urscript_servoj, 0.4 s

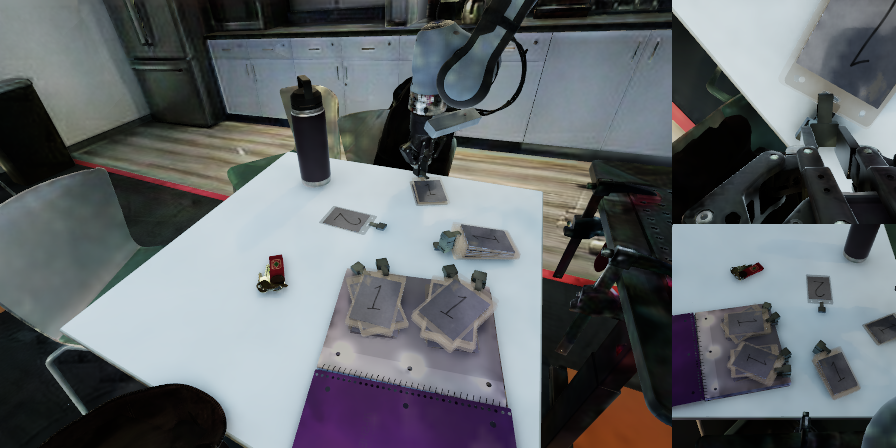R joints -39 52 12 -106 -30 158 34, 554 -265 24, 1 -4 -100, 63 77 -2, 20. Camera 403 541 467, 37 -70 -61, -91 -42 -7
servoj([-0.6785, 0.9013, 0.2033, -1.8500, -0.5261, 2.7587, 0.5898])
rq_move(196)

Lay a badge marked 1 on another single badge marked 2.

servoj([-0.6843, 0.9013, 0.2090, -1.8500, -0.5261, 2.7554, 0.5885])
rq_move(243)
